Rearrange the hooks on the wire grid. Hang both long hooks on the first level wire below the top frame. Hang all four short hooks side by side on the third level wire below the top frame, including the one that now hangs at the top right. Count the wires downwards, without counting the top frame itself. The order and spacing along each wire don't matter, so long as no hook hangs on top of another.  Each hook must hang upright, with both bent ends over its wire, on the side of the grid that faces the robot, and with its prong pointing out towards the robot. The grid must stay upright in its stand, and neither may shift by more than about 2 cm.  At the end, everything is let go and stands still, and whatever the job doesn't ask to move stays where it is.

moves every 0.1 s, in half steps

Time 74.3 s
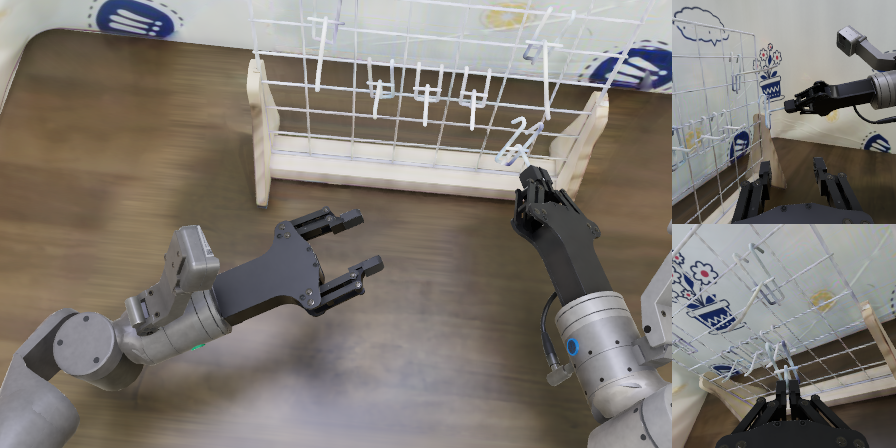C565 R543668347482518597584554506003e574667204 L507673330592482535536498407042e408656241

R507492529506518461498
R505496528504518463498
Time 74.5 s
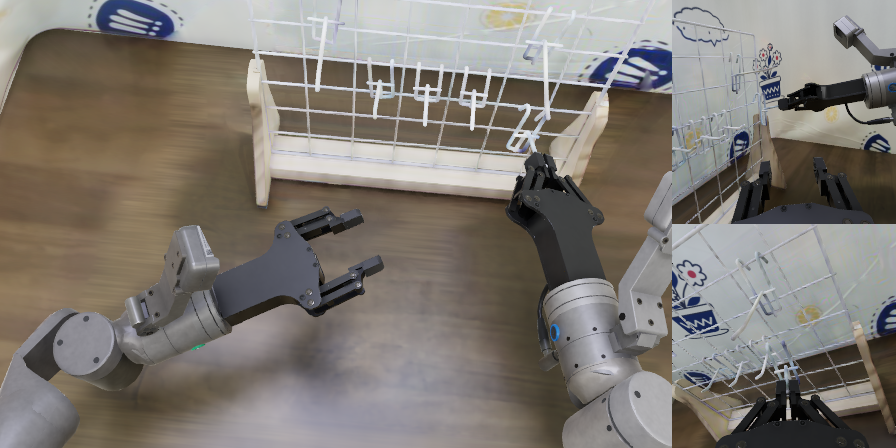C565 R544667350492518598591540500003e573667208 L507673330592482535536498407042e408656241

R503498524501514472498
R500496518502508480498
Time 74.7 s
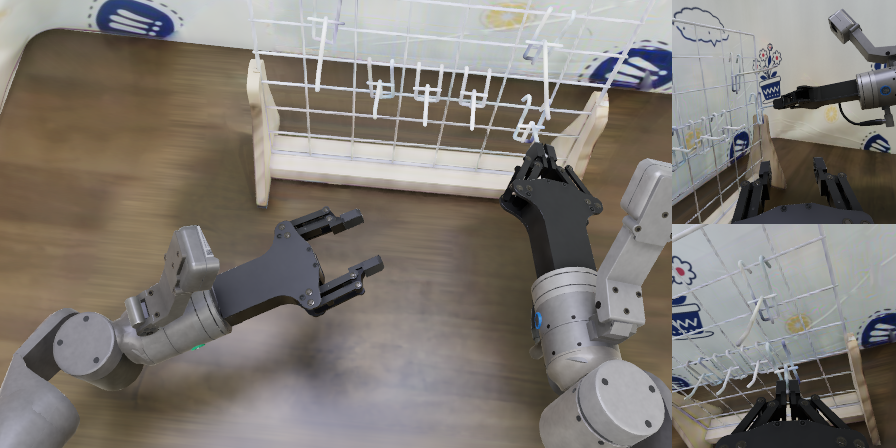C565 R545667352498518598595531496003e572667211 L507673330592482535536498407042e408656241

R499498510501504488498
hold
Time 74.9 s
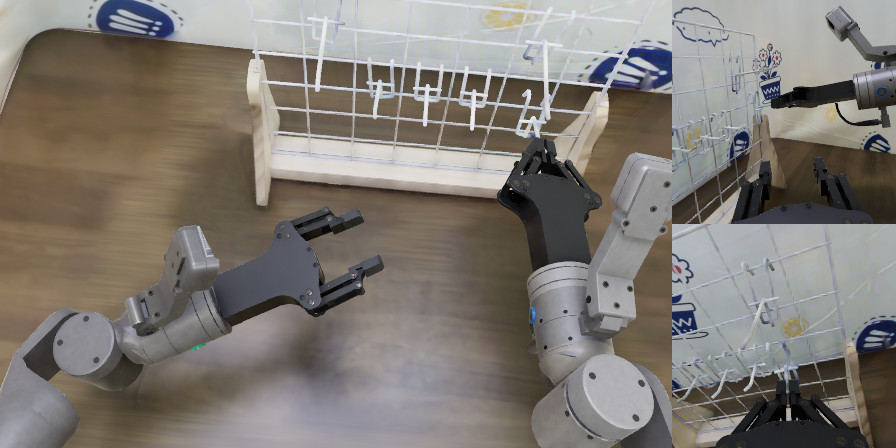C565 R545667353500518598596528495003e572667212 L507673330592482535536498407042e408656241

hold
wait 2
R502502518
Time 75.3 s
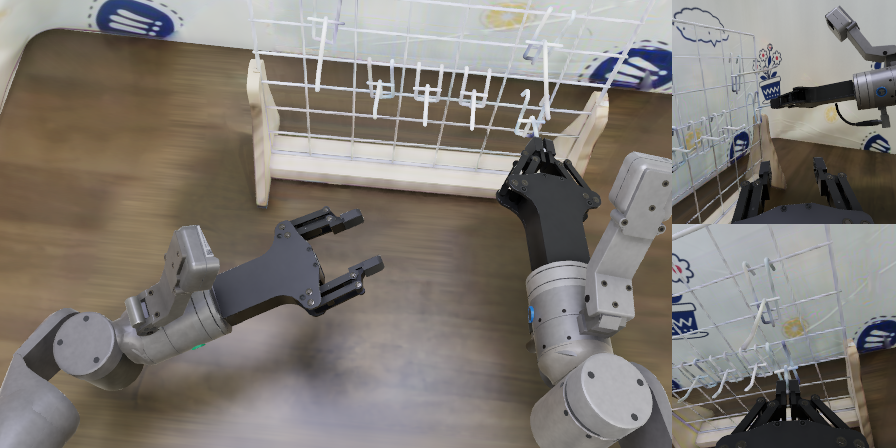C565 R544667353500518598596528495003e572667212 L507673330592482535536498407042e408656241

R506502536496502498498
R506498540
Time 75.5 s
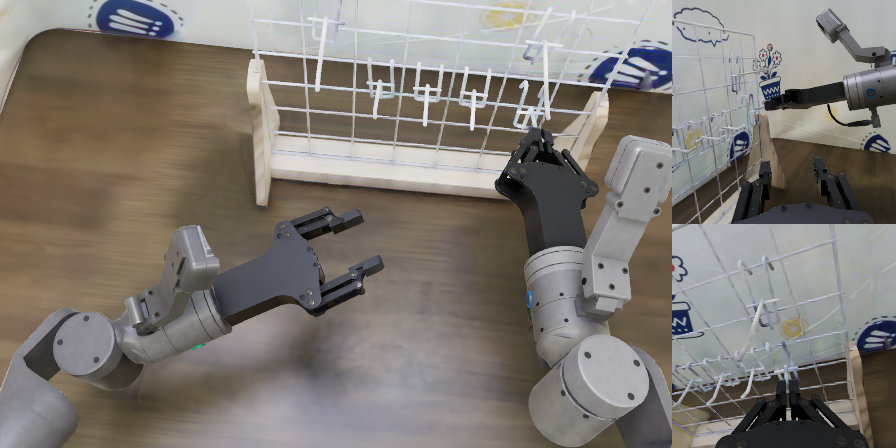C565 R545668357500520598596527494003e571668216 L507673330592482535536498407042e408656241

R506494538
R505498530e511496531
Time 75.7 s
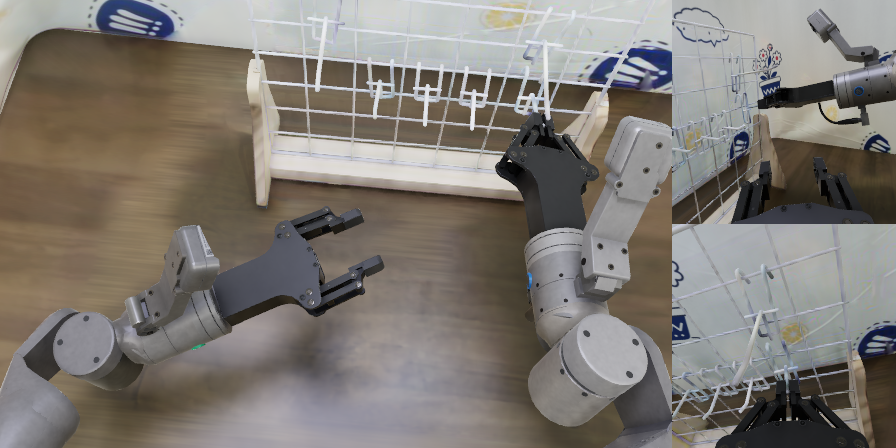C565 R545667361501520598596527494003e571667220 L507673330592482535536498407042e408656241

R505498524e517494526
R503502514
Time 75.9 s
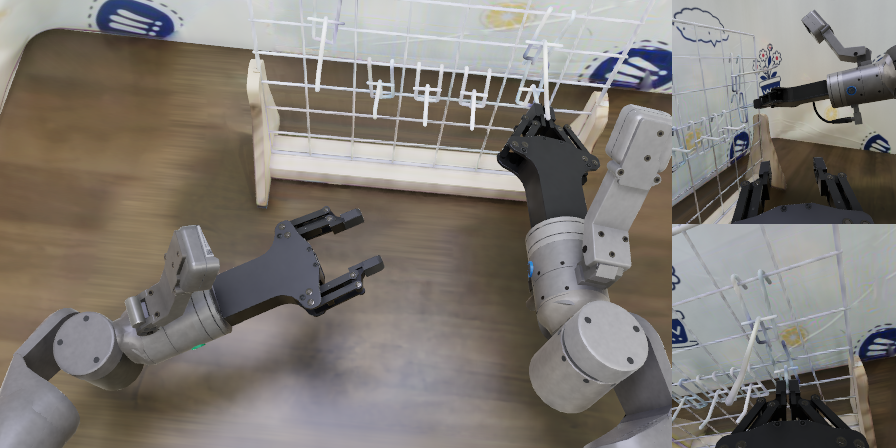C565 R546667363501520598596527494003e572667222 L507673330592482535536498407042e408656241

R503508506502500500498
R500520502504500500498
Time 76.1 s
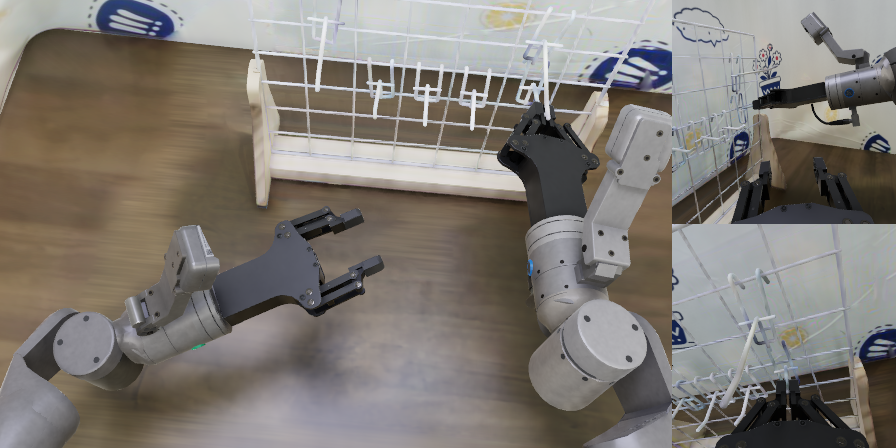C565 R546668363501519598596527494003e573667222 L507673330592482535536498407042e408656241

R500528500504500500498
R500528498
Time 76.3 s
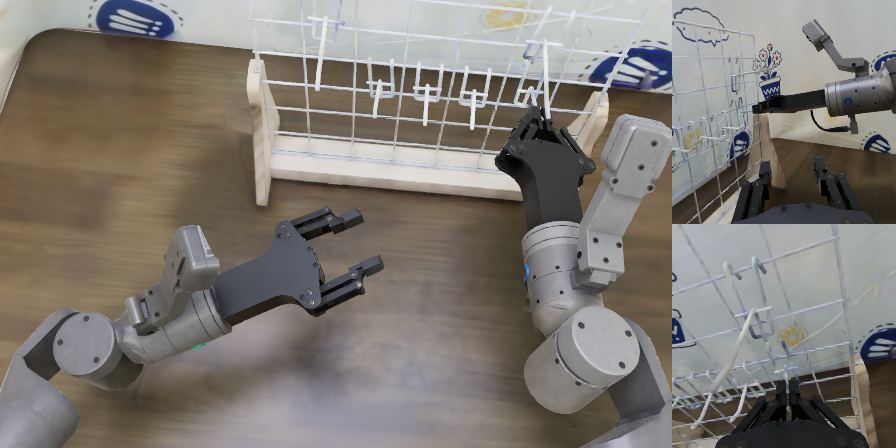C565 R546671363501518598596527494003e573667222 L507673330592482535536498407042e408656241

R500522498502500500498
R500512498502500500520e514498501
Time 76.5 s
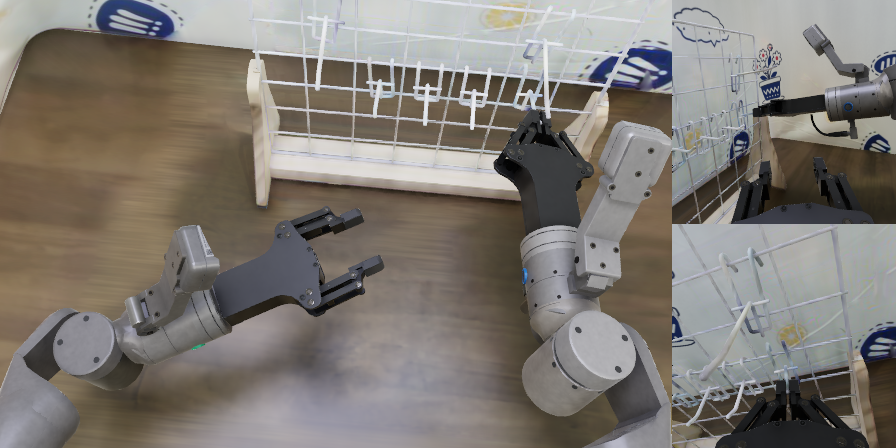C565 R546672363501516599596528494003e573667222 L507673330592482535536498407042e408656241

R500510498500500500520e516496502
R502498496502498498514
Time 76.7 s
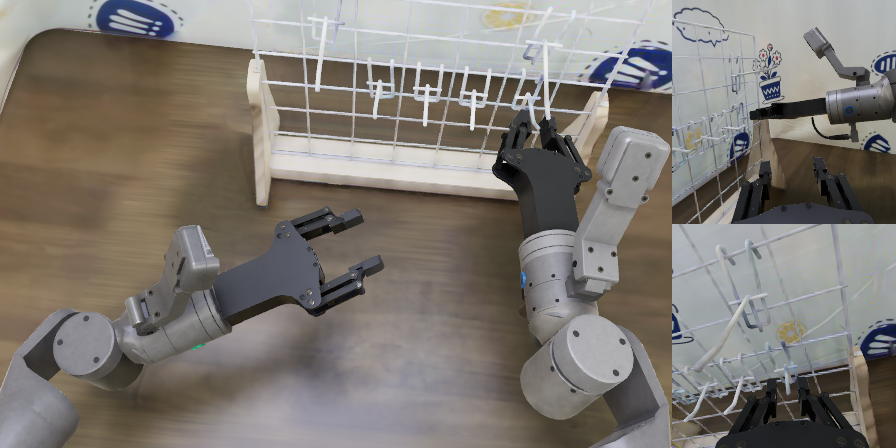C565 R546673363501516599596527495020e575667222 L507673330592482535536498407042e408656241

R501498490
R500498482
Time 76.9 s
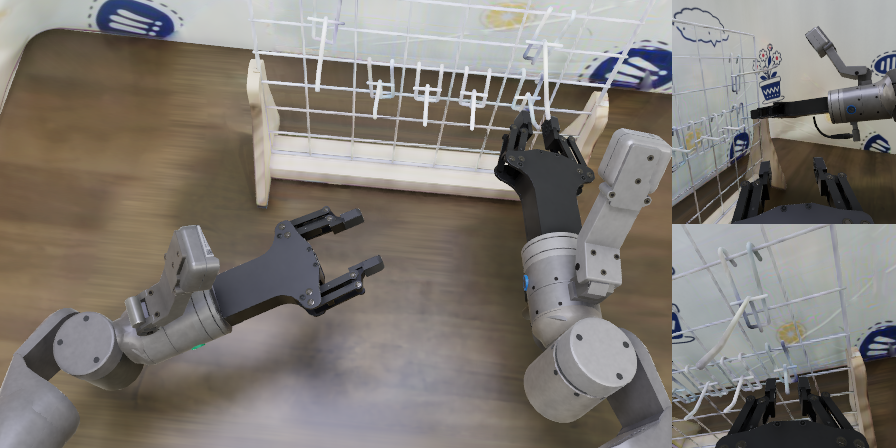C565 R546672362500516599596527495021e575666221 L507673330592482535536498407042e408656241

R499498476
R500496466
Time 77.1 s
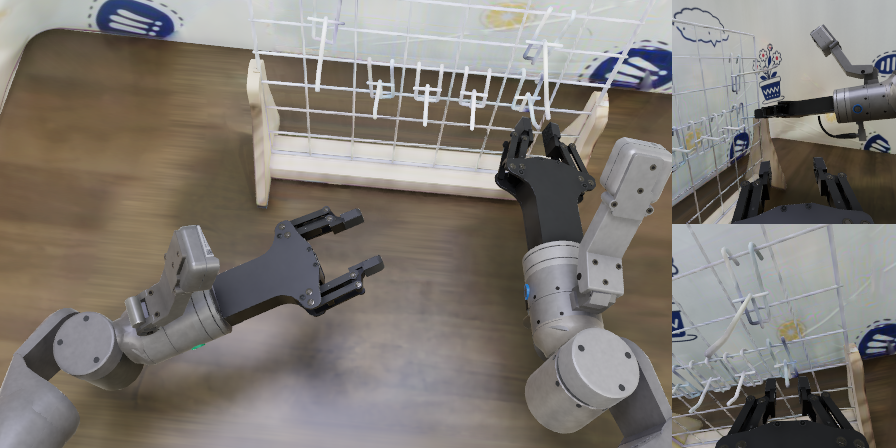C565 R546672359500516599596527495021e576667219 L507673330592482535536498407042e408656241

R500496458
R498494442498500500511
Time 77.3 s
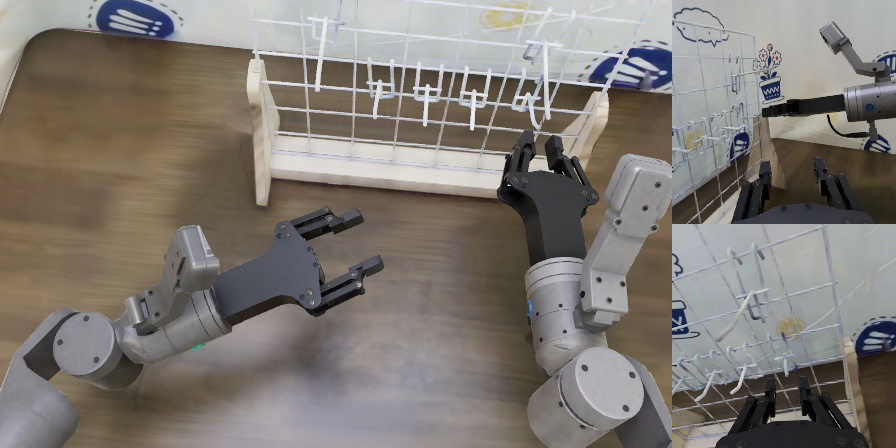C565 R546671355501516599596527495023e577666214 L507673330592482535536498407042e408656241

R498492428498500500511
R497494438500500500518
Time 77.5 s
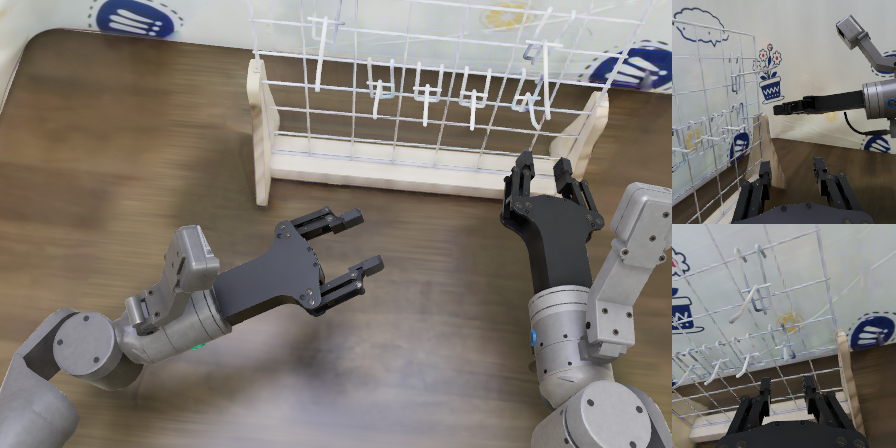C565 R546670348501516599596527495033e579666209 L507673330592482535536498407042e408656241

R499498452500500500513
R499498474500500502508
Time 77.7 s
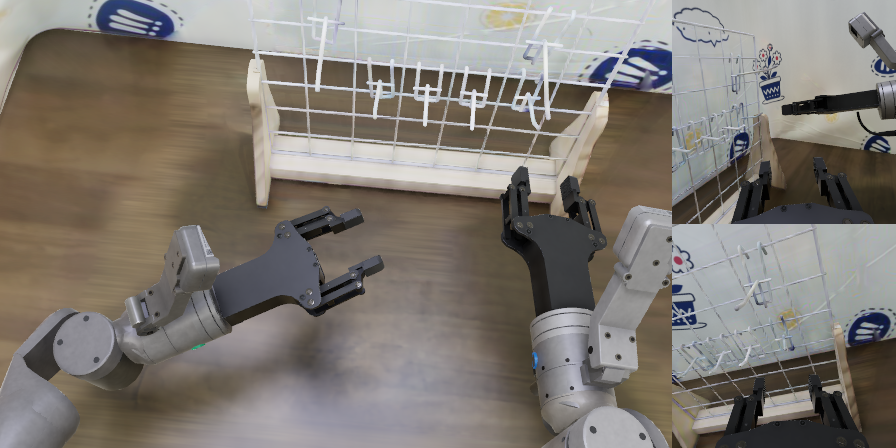C565 R546670345501516599596527495042e579666206 L507673330592482535536498407042e408656241

R499500490
hold
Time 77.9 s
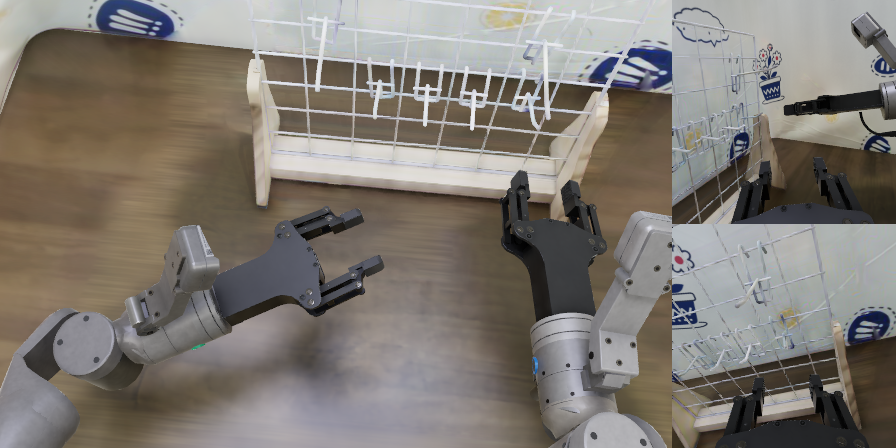C565 R546670344501516599596527495043e580665205 L507673330592482535536498407042e408656241

hold
hold
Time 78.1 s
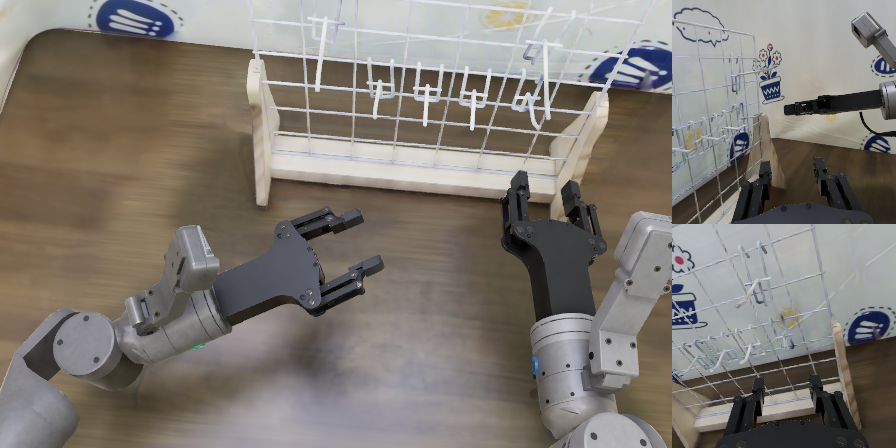C565 R546670344501516599596527495043e580665205 L507673330592482535536498407042e408656241

hold
hold
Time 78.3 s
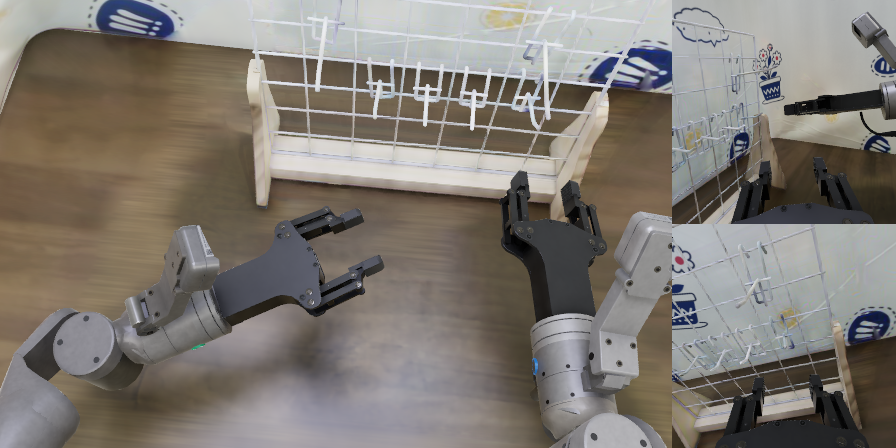C565 R546670343501516599596527495043e580665205 L507673330592482535536498407042e408656241

hold
hold
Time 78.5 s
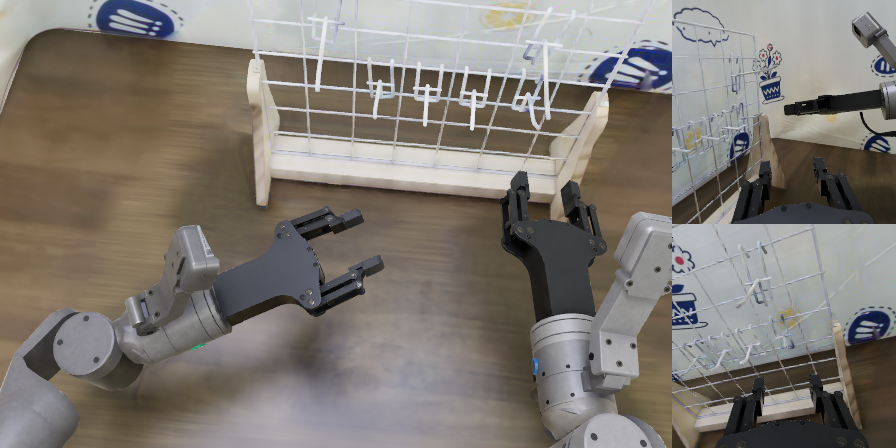C565 R546670343501516599596527495043e580665205 L507673330592482535536498407042e408656241

hold
hold
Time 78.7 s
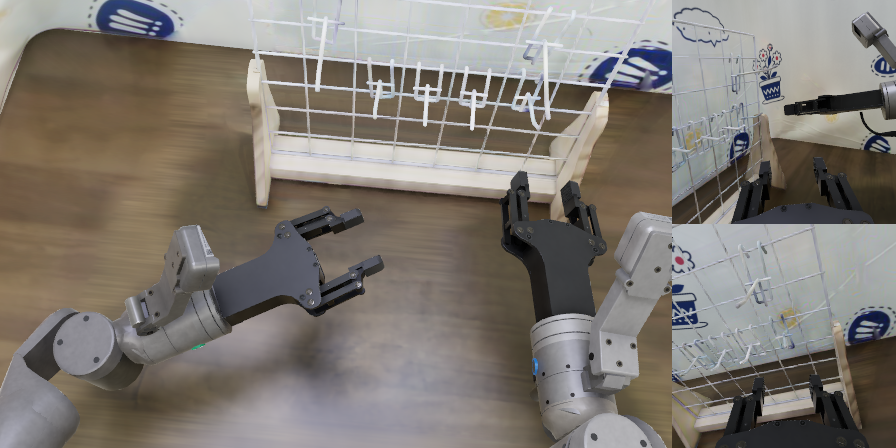C565 R545670343501516599596527495043e580665205 L507673330592482535536498407042e408656241

hold
hold
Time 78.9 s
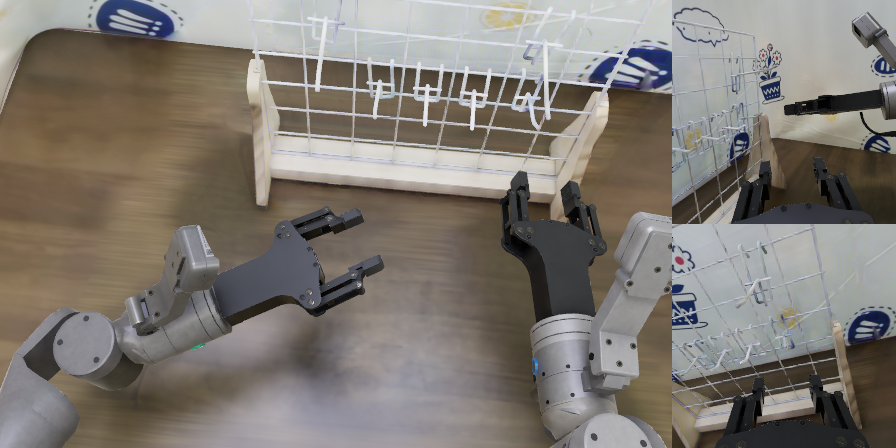C565 R546670343501516599596527495043e580665204 L507673330592482535536498407042e408656241

done
